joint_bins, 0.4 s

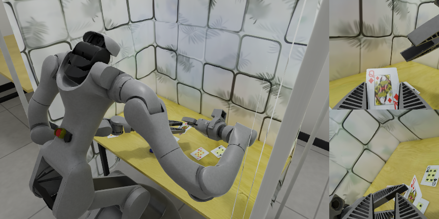R joints -71 -55 18 -114 69 -58 50, 375 -132 197, 23 91 -34, 56 -41 -72, 35. L joints 90 11 21 -124 7 4 -16, 392 -87 126, 75 -63 -18, -64 -77 3, 53. Camera -457 -679 945, 63 53 -56, 64 -77 0

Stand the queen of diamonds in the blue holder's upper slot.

128 128 128 128 128 128 128 73 121 108 76 167 133 55 57 102
